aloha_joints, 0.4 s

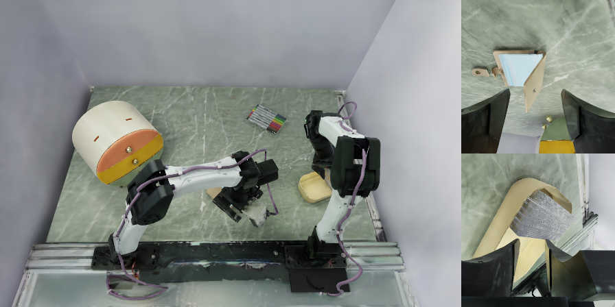R joints -2 111 76 -65 32 26, 273 -389 59, -17 -52 -84, -38 -75 54, 36. L joints -68 118 97 -72 -1 64, 174 -21 80, -1 4 -100, -75 66 3, 75. Camera -180 10 948, 52 -4 -85, -1 -100 4
[-1.185, 2.059, 1.701, -1.259, -0.012, 1.124, 0.84, -0.036, 1.931, 1.321, -1.139, 0.553, 0.450, 0.40]

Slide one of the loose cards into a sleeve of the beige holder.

[-1.284, 1.736, 1.207, -0.850, -0.149, 1.031, 0.71, -0.038, 1.952, 1.327, -1.136, 0.557, 0.451, 0.41]
